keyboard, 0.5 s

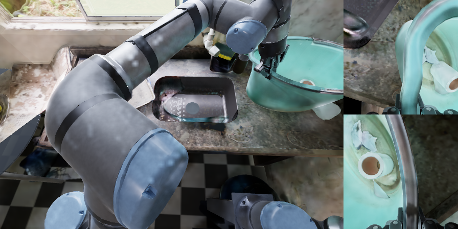R 709 484 471, -13 98 -12, 67 17 72, 21. L 353 483 396, 41 91 -11, 75 -26 61, 22. Camera 743, -2 90 44, 100 3 0

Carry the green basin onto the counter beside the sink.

R> d20 f11 w2 x21 L> d19 f11 w4 x22
